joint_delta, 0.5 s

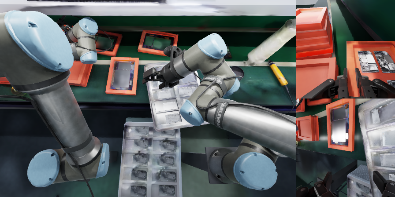R joints -41 -88 -132 -22 114 55, 340 -5 172, -1 57 -82, 0 -82 -57, 88. L joints -82 -125 -108 -15 140 -61, 625 519 87, 15 80 -58, 98 -19 0, 20. Camera 64 5 751, 34 1 -94, 1 -100 0

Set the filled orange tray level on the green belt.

R500500500500500500499 L519470561413516429489
